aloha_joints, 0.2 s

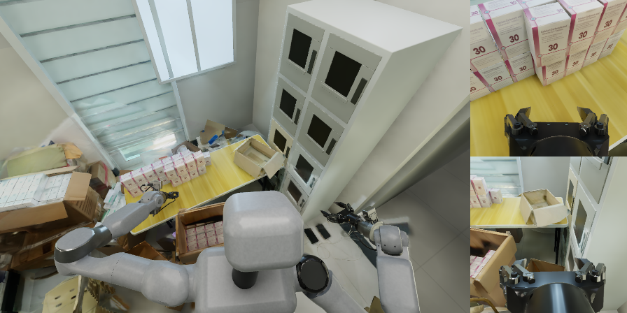R joints -132 51 110 122 49 -33 -53, 300 -445 264, 74 32 -60, 40 -92 0, 88. L joints -47 -18 106 -102 -110 19 -21, 549 383 82, 59 -5 -80, -8 -100 0, 84. Camera -119 21 1212, 63 -3 -77, -8 -100 -2
[-0.822, -0.314, 1.858, -1.782, -1.912, 0.337, -0.366, 0.95, -2.311, 0.890, 1.913, 2.130, 0.860, -0.584, -0.918, 1.00]

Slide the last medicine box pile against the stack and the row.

[-0.838, -0.344, 1.838, -1.709, -1.897, 0.346, -0.300, 0.76, -2.311, 0.890, 1.913, 2.130, 0.860, -0.584, -0.918, 1.00]
